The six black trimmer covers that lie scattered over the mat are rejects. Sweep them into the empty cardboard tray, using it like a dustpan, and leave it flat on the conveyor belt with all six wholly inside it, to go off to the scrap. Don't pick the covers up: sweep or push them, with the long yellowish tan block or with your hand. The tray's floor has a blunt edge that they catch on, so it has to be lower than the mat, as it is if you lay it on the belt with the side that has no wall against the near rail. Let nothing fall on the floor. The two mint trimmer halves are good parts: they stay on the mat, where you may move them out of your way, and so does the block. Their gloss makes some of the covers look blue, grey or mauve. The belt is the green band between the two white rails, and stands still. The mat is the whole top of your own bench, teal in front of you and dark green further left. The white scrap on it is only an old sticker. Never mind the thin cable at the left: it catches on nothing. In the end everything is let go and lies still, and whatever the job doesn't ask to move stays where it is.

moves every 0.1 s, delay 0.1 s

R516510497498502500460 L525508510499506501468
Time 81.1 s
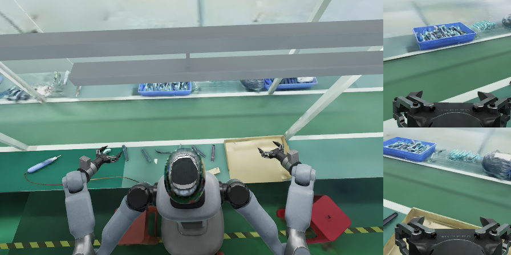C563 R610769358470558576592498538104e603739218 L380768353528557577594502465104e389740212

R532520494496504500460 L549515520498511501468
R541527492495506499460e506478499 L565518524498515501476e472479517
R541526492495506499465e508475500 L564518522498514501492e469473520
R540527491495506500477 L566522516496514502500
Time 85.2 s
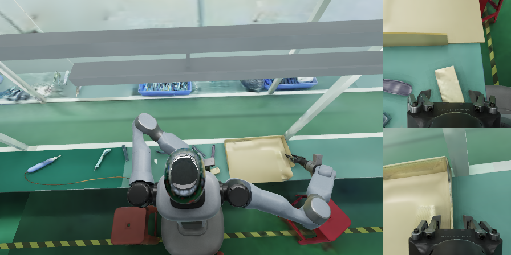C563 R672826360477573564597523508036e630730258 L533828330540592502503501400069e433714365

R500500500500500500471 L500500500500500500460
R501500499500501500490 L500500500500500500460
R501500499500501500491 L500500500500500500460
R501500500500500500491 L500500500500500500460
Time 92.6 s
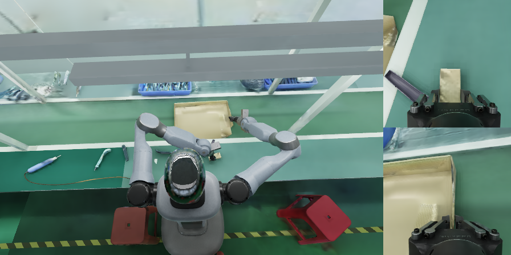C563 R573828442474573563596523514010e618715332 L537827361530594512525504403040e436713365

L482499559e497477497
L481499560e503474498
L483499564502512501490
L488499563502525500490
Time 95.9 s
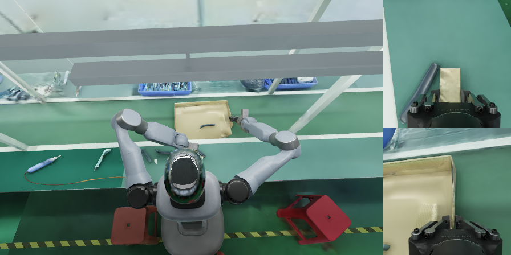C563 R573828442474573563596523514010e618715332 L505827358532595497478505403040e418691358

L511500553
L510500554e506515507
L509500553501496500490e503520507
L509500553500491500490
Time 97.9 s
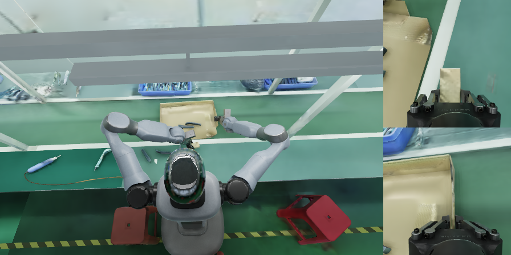C563 R541828443475574562597522513010e606716345 L497818372529594515529507404040e404691352

R441497495e476510518 L475500426499489500490e484494487
R449498495 L476499426499489500490e489496491
R467499495 L485499452498495500490
R478500494 L496500478
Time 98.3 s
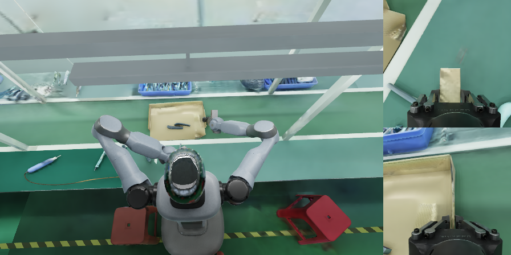C563 R520828441475574562597522513010e597720352 L486818347526594520544506410040e397690348

R491500497
R492499498 Le505497502
R493499498 Le505497502
R493499498
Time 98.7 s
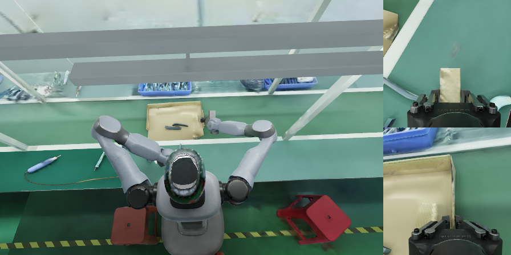C563 R518828441475574563597522513010e596720353 L485818344527595518544505410040e396690347

R493499498
R493499498
R495499498
R497499499
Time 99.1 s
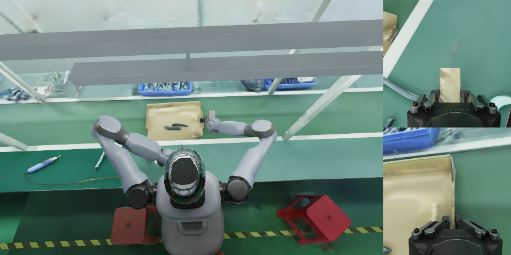C563 R517828441474574563597522513010e595720354 L485818344527595518544505410040e396690347

R498499500
hold
hold
hold
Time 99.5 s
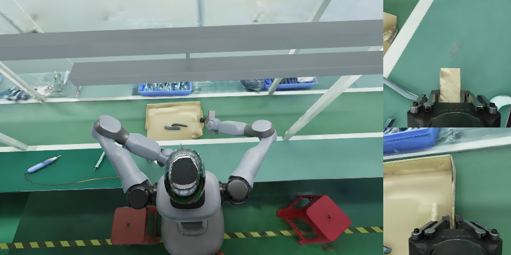C563 R516828440474574563596523513010e595720354 L485818344527595518544505410040e397690348

hold
L505501511501484501490
L509503521501468501490
L509516514500479500490
L504528505500495499490
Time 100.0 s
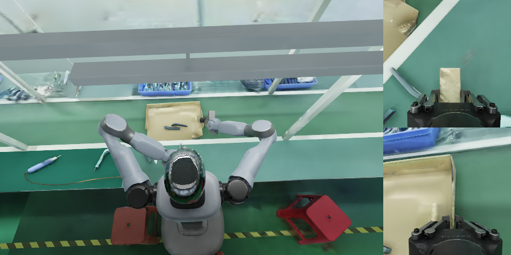C563 R516828440474574563596523513010e595720354 L488819348521595525565506424040e401694352

L494524505
L490515507
L481506520
L473502528
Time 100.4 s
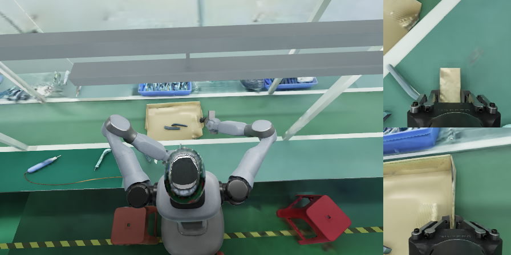C563 R516828440474574562596523514010e595720354 L486827351521595525566505425040e401699353

L465500539
L462500541e468492474
L461500544501510501490e472488473
L462500545501521501490
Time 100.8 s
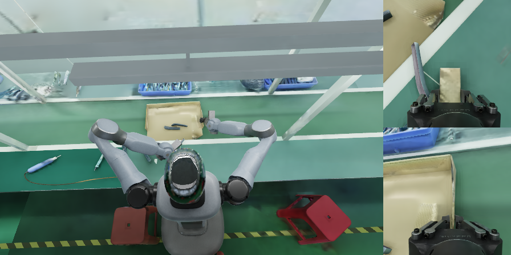C563 R516828440474574562596523514010e595720354 L474827364522595524563504423040e390695345

L465499551501529502490
L469500555501534502490
L477500560502532501490
L482500563502528501490
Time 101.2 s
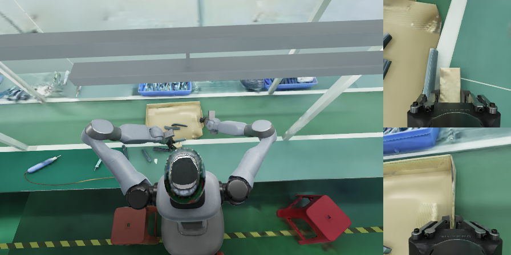C563 R516828440474574562596523514010e595720354 L464827382531594511522504403040e389690342

L488501562502515501490
L489502563501503502490
L493502552
L495501545e510517512
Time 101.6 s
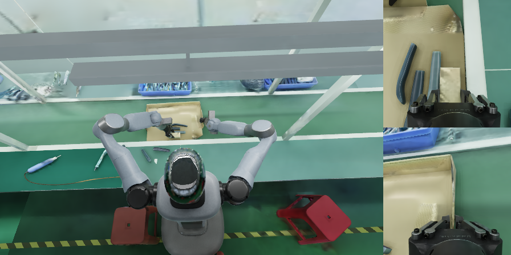C563 R516828440474574562596523514010e595720354 L461827404532595505502505400040e399691349

L496489512e493501496
L499476483
L499474454501498499490
L495481437500496499490
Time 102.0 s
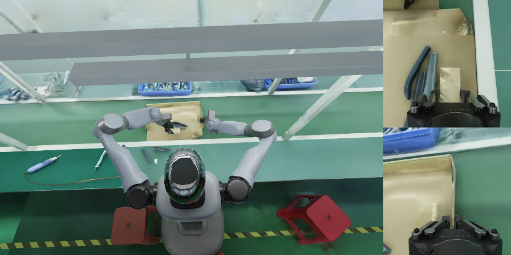C563 R516828440474574562596523514010e595720354 L460821407531595507504506400040e396690347

L487494423498494500490
L485498423499493500490
L483500422499492500490e454504444
L483500422499492499490e456508439
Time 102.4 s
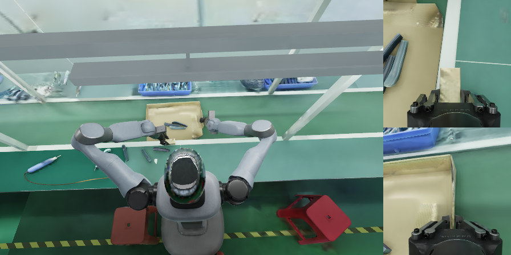C563 R516828440474574562596523514010e595720354 L452818380530595511515506401040e380685329

L485500423499493499490
L484500424500493499490
L493498455500496499490
L503498484e497500488
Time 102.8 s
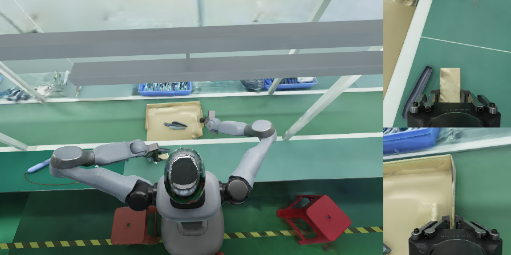C563 R516828440474574562596523514010e595720354 L443819352529595513525506403040e364688305

L500498503e502495502
hold
hold
hold
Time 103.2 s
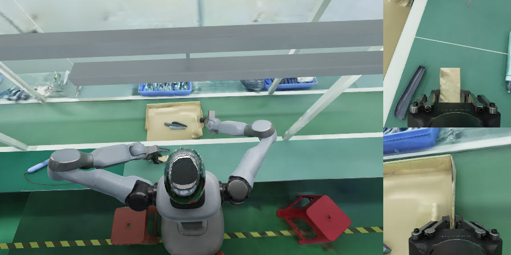C563 R516828440474574562596523514010e595720354 L444818350530595513525505403040e364688303

L499502509
L498503516
L498516513
L499529505e510503531
L497525504e511500528
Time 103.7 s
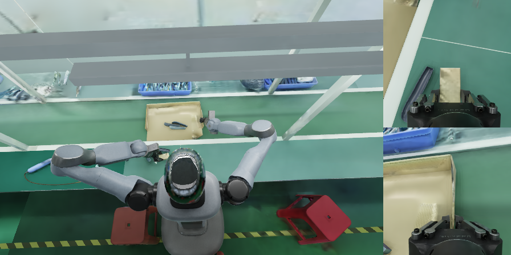C563 R516828440474574562596523514010e595720354 L444822355530594514526506404040e365689308

L495514509
Re497494502 L491506524
Re496493503 L489502534
L485500546
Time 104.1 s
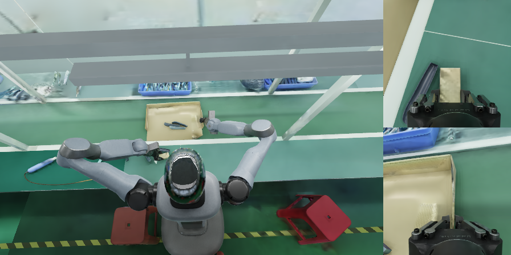C563 R516828440474574562596523513010e595720354 L442827360530595513525505403040e369689317

L484501549
L483501551500502500490
L482501552501506500490
L485501554501514501490
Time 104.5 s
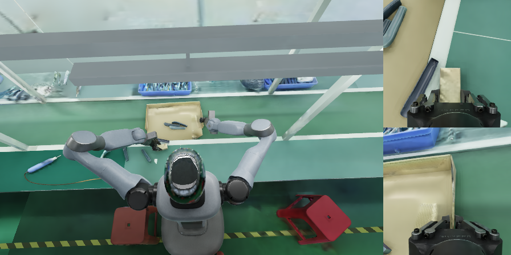C563 R516828440474574562596523514010e594719354 L437827379531594512522505403040e375688325

L488501553501520501490
L490501556501512501490e520515532
L490503556e516520526
L494503547
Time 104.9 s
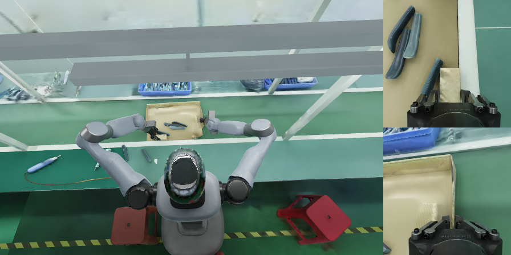C563 R516828440474574562596523514010e594719354 L434827399532595506503505400040e383691337

L495502540
L497488509
Re497495502 L500475482
R483498501e486497508 L497475455500502500490
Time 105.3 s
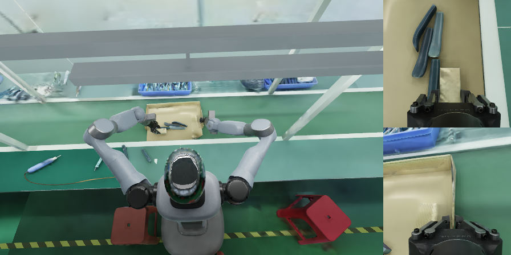C563 R516828440474574562596523514010e593719355 L433825409532595507504506400040e386694340

R466496504 L494482440500505500490
R445496501 L485493429499506500490e462494445
R439499498 L481497429499508499490e462503440
R433500496 L478500428499508499490
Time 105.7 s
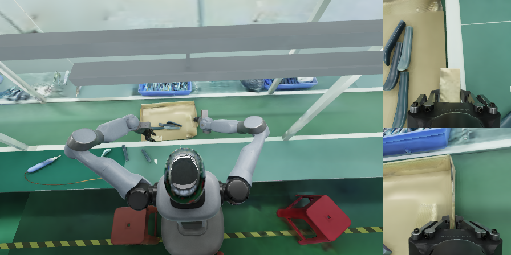C563 R501827441474574562597522513010e583719360 L426818387531595506498507400040e373688321

R431500496 L478499431499508499490
R433499497 L479498431499508498490
R437500497 L478499432500508499490e477530417
R447501498 L481499439500508499490e491506434
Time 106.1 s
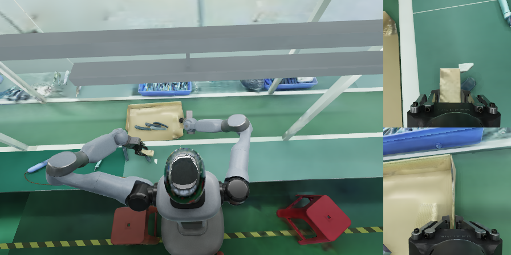C563 R474827440474574562596522514010e565724366 L413819359531595501487505401040e361690296

R470500499 L493497463501505498490
R476501500 L484496460501505500490
R482502499e486511499 L489498471500504500490
R482502494e489511499 L494500484
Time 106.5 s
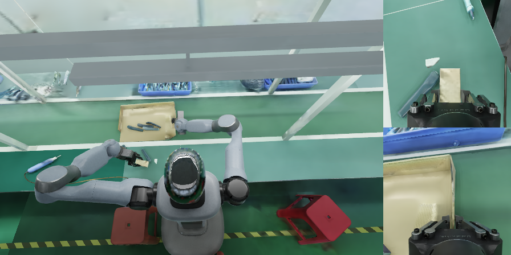C563 R461827440474574563596522514010e553727368 L407818342532595499478506403040e361686281

R493503496
R497502499
hold
hold
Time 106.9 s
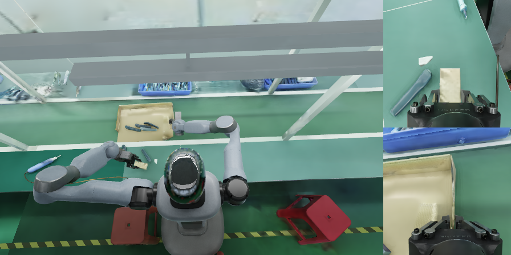C563 R458828438474574562596523513010e551729368 L406818340532595498478506403040e362684280

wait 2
L500515501
L499531503
L500527507
L500514512
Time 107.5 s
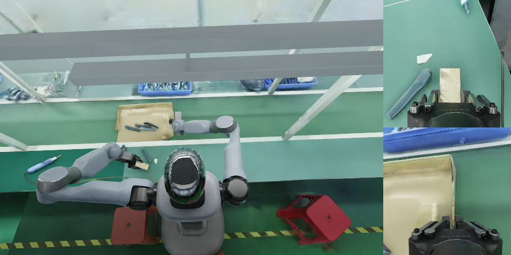C563 R458828439474574563596523513010e551729367 L407825340533595498477506403040e359693280

L503504528
L505502537
L508500551
L510499556502497498490
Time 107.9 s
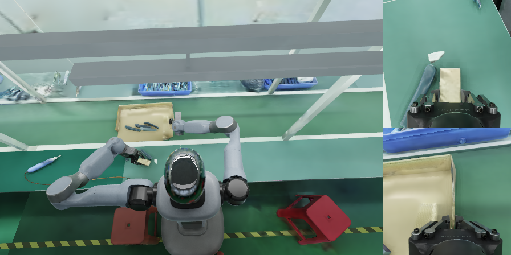C563 R457828439474574563596523513010e551729367 L408828350531595495475503403040e356721278

L513497566503498498490e519568541
L507497559e516537550
L507498557501496500490
L508499555501494500490
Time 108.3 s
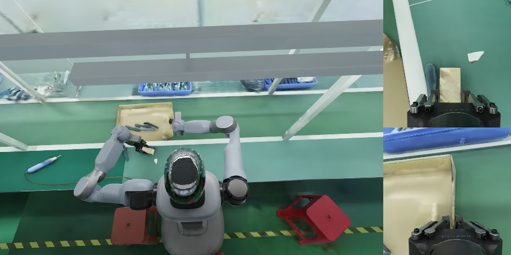C563 R457828439474574563596523513010e551729367 L414828372533595498477505403040e364754288

L504499555500483500490e510505538
L498500555500473501490e508501530
L494501554500482500490
L495502553500495500490
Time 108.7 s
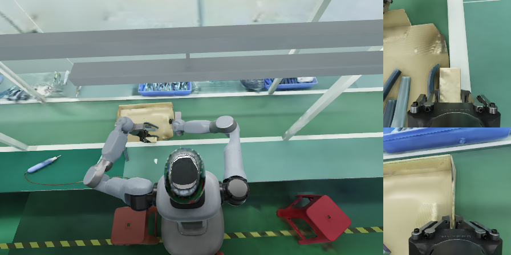C563 R457828439474574563596523513010e551729367 L416827394532595506501506400040e369759304

L494501547
L494501539e511489536
L495490509e493480510
L496477485
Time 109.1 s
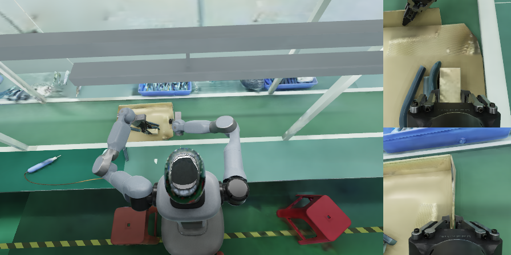C563 R457828439474574563596523513010e551729367 L416827410532594506503506400040e375758316

L490475462500502501490
L488481450500505500490
L470492445499509500490e471465453
L461498449500512500490e474461456
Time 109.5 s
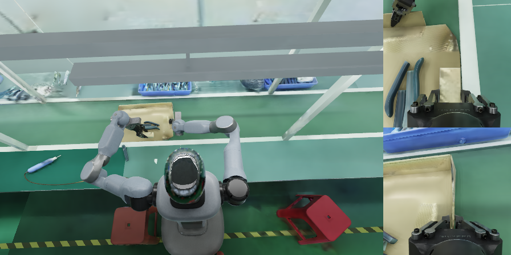C563 R457828439474574563596523513010e551729367 L410818396533594505499506400040e366750305

L451502450500511501490
L454502450500511501490
L454502450499511501490
L454501450499511500490
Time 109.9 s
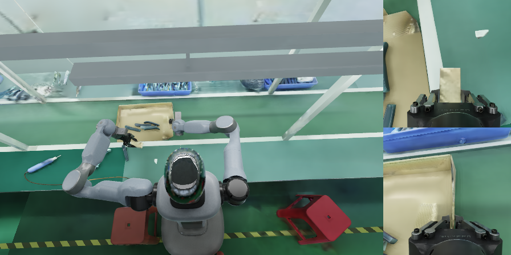C563 R457828439474574563596523513010e551729367 L391818376533595500481506402040e357734288

L453502450499511500490
L451503449499511501490
L453503450499511501490
L452503449499510501490
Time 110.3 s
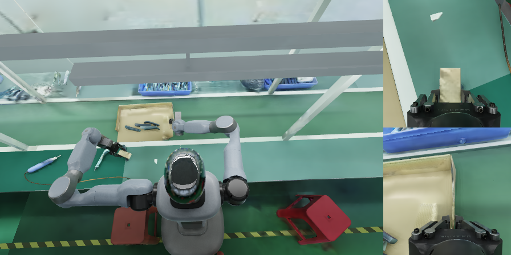C563 R457828439474574563596523513010e551729367 L372818357532595494464506407040e355720277

L471502469499505500490
L489502488
L502501500
L500501499
